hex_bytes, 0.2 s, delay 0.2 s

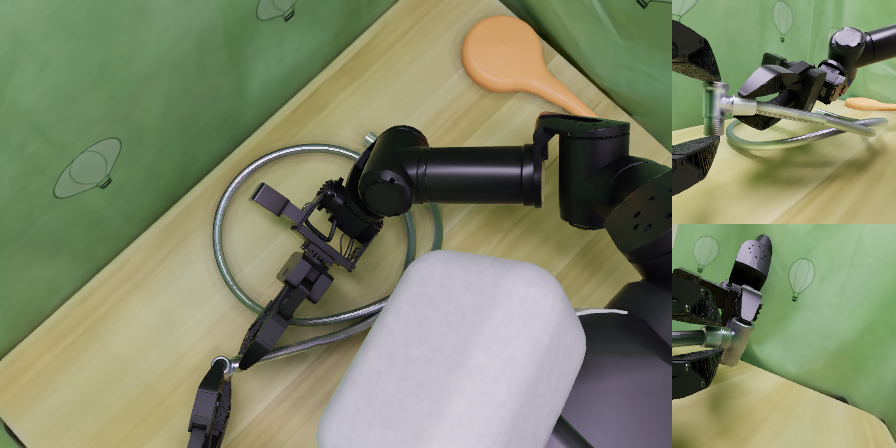R -125 1010 32, -58 5 -81, -23 95 22, 23. L -155 1011 13, 19 24 95, 1 97 -25, 54. Camera 1118, 0 98 21, 100 0 0

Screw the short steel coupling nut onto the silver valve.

807803805800800800FFF8008008007FF8067EF1CE
